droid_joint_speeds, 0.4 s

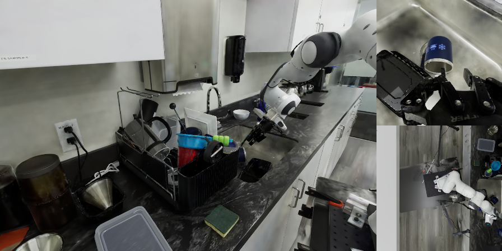R joints -42 56 -11 -88 66 127 48, 530 -445 -31, 53 35 -77, 55 -83 0, 44. Camera 239 576 475, 55 -75 -37, -82 -58 -3

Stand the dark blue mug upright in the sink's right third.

[0.03, 0.13, 0.04, 0.09, 0.02, 0.12, 0.04, 0.50]
